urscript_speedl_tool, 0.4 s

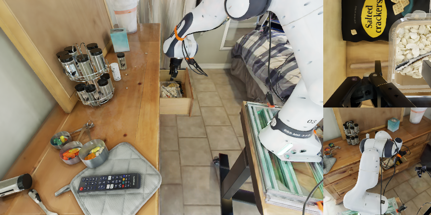R 56 592 944, -20 97 13, 11 15 -98, 56. Camera 485, -1 69 73, 100 2 0

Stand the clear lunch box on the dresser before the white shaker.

speedl(in_tool([0.001, -0.001, 0.000, 0.00, 0.01, 0.00]), a=5)
rq_move(96)
